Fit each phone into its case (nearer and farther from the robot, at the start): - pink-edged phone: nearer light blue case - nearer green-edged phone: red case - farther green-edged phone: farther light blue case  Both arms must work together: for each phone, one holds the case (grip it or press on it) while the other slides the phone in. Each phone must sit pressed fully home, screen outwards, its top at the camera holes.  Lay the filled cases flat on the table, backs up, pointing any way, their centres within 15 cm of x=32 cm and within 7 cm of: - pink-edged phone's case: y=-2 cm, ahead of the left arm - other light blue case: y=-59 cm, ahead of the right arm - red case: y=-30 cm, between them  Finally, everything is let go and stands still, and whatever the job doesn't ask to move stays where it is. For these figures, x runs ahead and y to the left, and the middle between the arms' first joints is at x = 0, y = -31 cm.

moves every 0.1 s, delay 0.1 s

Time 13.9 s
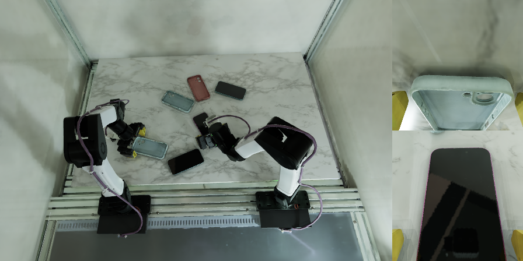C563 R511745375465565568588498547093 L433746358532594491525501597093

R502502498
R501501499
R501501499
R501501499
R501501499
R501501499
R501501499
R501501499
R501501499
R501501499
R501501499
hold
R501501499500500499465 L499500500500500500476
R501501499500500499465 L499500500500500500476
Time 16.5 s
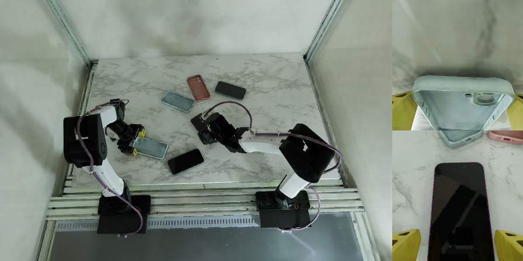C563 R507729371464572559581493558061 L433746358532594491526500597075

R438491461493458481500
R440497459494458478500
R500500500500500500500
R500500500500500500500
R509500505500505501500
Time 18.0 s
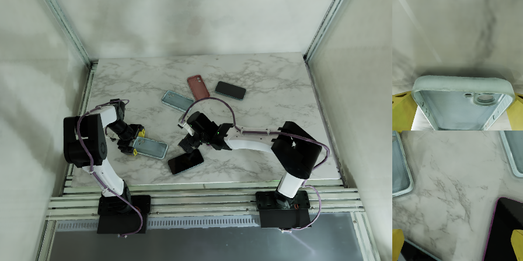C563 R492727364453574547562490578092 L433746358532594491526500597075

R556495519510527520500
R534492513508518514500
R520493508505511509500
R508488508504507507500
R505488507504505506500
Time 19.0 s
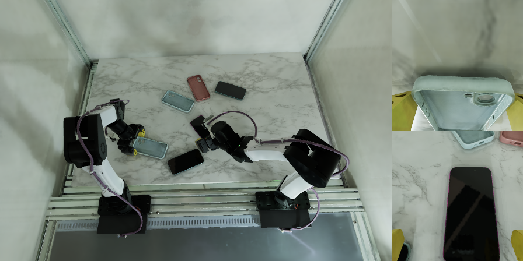C563 R510731366456565562580496560092 L433746358532594491526500597075

R502495503502502502500
R501498502
hold
hold
hold
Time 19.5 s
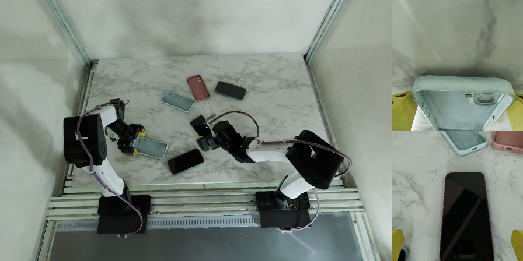C563 R510729367456562565582497558092 L433746358532594491526500597075

hold
R496506506500499502500
R492511512500498503500
R496526514497499500500
R500541512493499496500
R499531506494498496500
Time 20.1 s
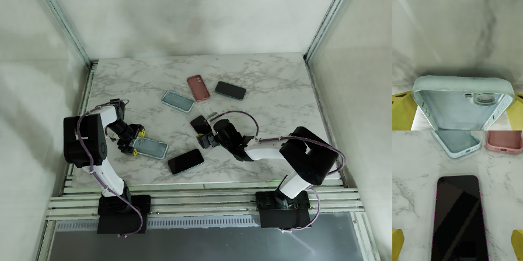C563 R512735372459563566584497555092 L433746358532594491526500597075

R495516503497497498500
R490503501499496501500
R490501501500495501500
R490503500499495500500
R491503500499496500500
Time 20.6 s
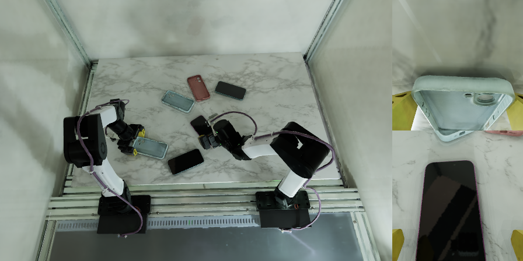C563 R513738372460565565584497554092 L433746358532594491526500597075

R490505503501496501500
R489505505503497503500
R495515502501498501500
R500522498499499498500
R503519497
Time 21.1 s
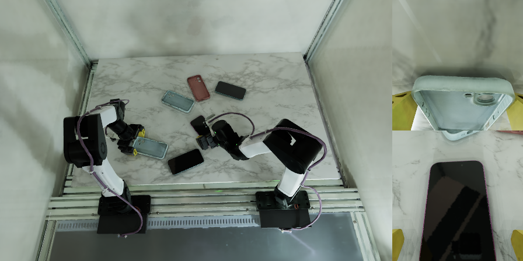C563 R510741373458564564583499556092 L433746358532594491526500597075

R503512496
R503505497
R503504496
R503505496
R504506496
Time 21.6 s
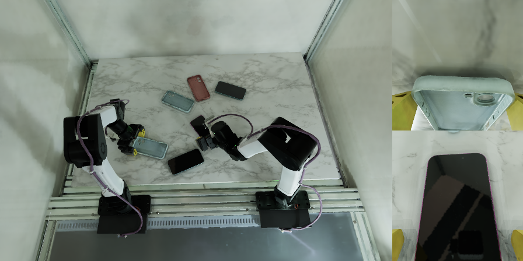C563 R510744373458565563583498556092 L433746358532594491526500597075

R504506496
R503506496
R502505497
R501503498
R501502499
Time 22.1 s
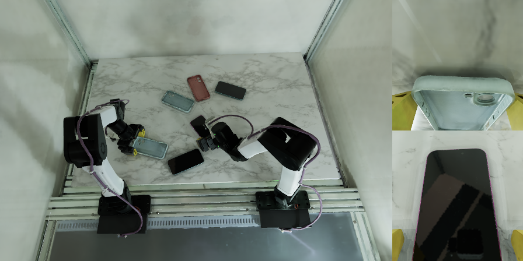C563 R511745373458566563582498557092 L433746358532594491526500597075

hold
hold
hold
R500500499500500500466
R500500500500500500466
R500500500500500500482
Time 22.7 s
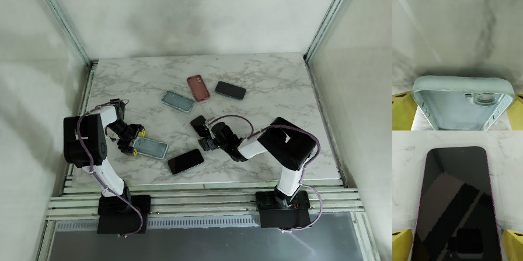C563 R511745372458566563582498557071 L433746358532594491526500597075

R501500500500500500488
R501500499500500500488
R501500500500500500488
R506493495496500497490
R510485490493500493490
R507465489494498493490
R500447492496496495490
R479448489496487494490
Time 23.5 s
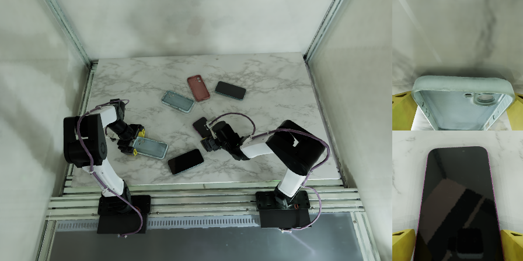C563 R514742370462571559582496558071 L433746358532594491526500597075

R461456484496478491490
R444470473495469486490
R436480464494463482490
R433486462494460479490
R434487462496460478490
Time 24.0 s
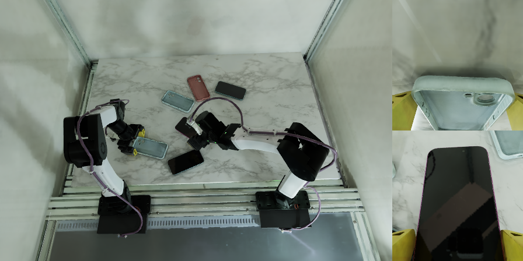C563 R494728364455578544559489580071 L433746358532594491526500597075

R437483470499466484490
R439480478502472490490
R453494489503483496490
R464508498503491500490
R479523500501496500490
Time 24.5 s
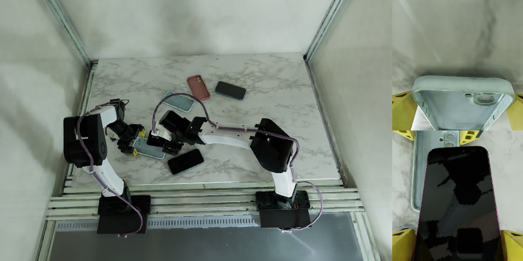C563 R467726356454584528524482595071 L433746358532594491526500597075

R481527503500498501490
R481513504501499504490
R483500503502499505490
R487497501501499504490
R489495500501499503490
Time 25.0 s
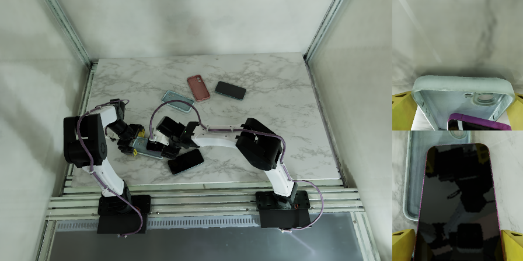C563 R465736356456586526522482596071 L433746358532594491526500597075

R490495500501499503490
R490495500
R490495500
R491495500
R491495500
R493494500
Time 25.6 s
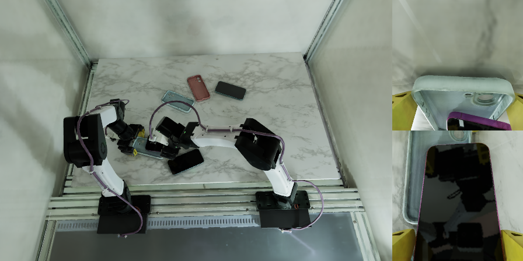C563 R464736356456586526522482596071 L433746358532594491526500597075

R494494500
R496494500
R497494501
R497494501
R498495501
